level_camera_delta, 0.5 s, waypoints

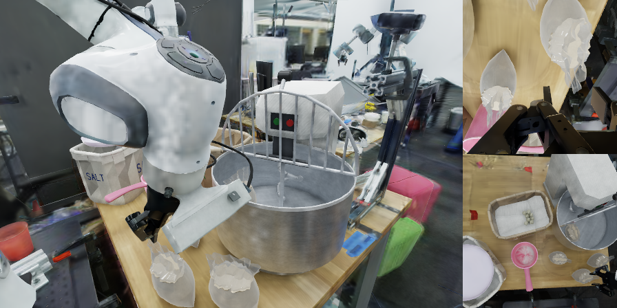R -143 309 349, -30 90 31, -69 2 -72, 47. Camera 508, -2 40 92, 100 4 0

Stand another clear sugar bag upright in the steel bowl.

R492566491498494500501
